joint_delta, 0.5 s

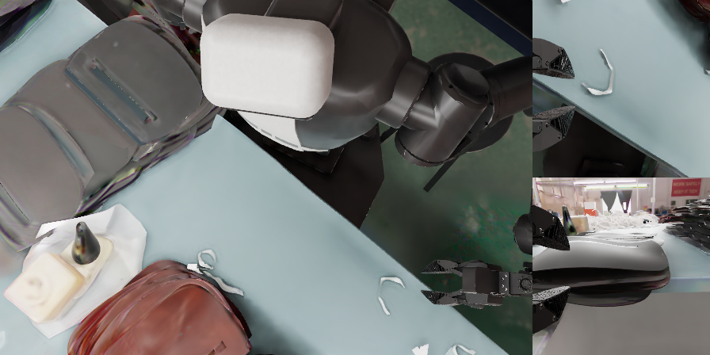R joints 92 -10 5 -100 -118 -7 69, -111 -332 71, 88 -29 -37, -36 10 -93, 46. L joints 53 31 44 -111 0 -7 -79, 165 416 57, 24 -56 -80, -92 -39 0, 34. Camera 347 118 1264, -18 -10 -98, -46 89 0

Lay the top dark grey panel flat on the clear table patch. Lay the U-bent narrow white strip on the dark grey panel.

R472452529439458433447477 L463495414486452534548499
